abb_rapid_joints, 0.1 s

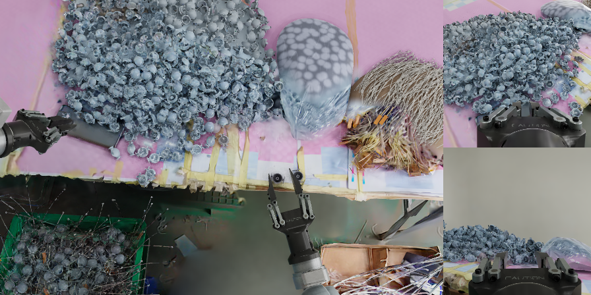R joints -71 68 -1 91 6 30 14, 486 -68 48, 94 31 16, 31 -95 5, 47. L joints 110 8 -69 -95 -66 27 34, 530 373 170, 51 -42 -75, -67 -74 -4, 14. Camera 121 38 1156, 36 2 -93, 6 -100 0
T_ROB_R: MoveAbsJ [-70.9,68.3,-0.7,91.2,6.3,29.8,14.1], vmax, fine, tool0;
T_ROB_R: g_MoveTo 46.9;
T_ROB_L: MoveAbsJ [109.9,8.3,-69.2,-94.6,-66.4,27.2,33.6], vmax, fine, tool0;
T_ROB_L: g_MoveTo 14.2;

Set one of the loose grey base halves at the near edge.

T_ROB_R: MoveAbsJ [-73.8,64.6,0.9,94.5,8.6,31.0,13.6], vmax, fine, tool0;
T_ROB_R: g_MoveTo 48.3;
T_ROB_L: MoveAbsJ [112.5,13.9,-68.1,-93.0,-65.8,25.5,35.3], vmax, fine, tool0;
T_ROB_L: g_MoveTo 13.8;
